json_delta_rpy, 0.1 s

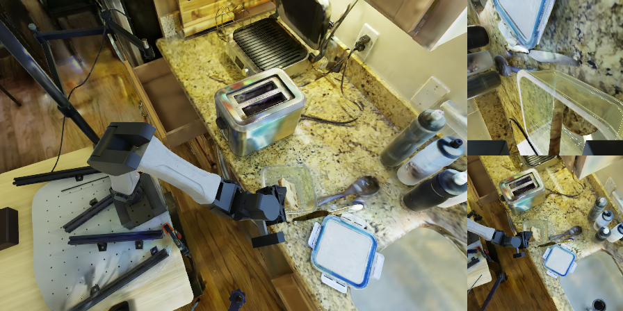R 406 -238 99, 77 -15 -62, -57 29 -77, 19. Camera 156 -398 826, 22 40 -89, 88 -48 0

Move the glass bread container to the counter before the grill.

{"arm": {"position": {"x": -2.1, "y": 1.8, "z": 6.6}, "rotation": {"roll": 0.0, "pitch": 1.8, "yaw": -0.2}, "grip": 0.37}}
